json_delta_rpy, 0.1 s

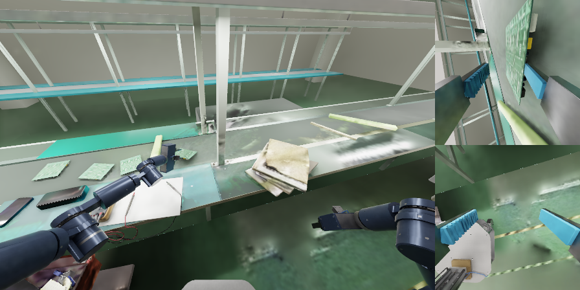R 386 -423 100, 31 1 -95, 2 -100 -1, 92. L 851 259 68, 83 -27 -48, -46 15 -88, 52. Base. Camera 149 1 675, 80 0 -61, 0 -100 0

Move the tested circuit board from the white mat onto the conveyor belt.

{"left": {"position": {"x": 0.3, "y": 0.4, "z": -3.3}, "grip": 0.85}}
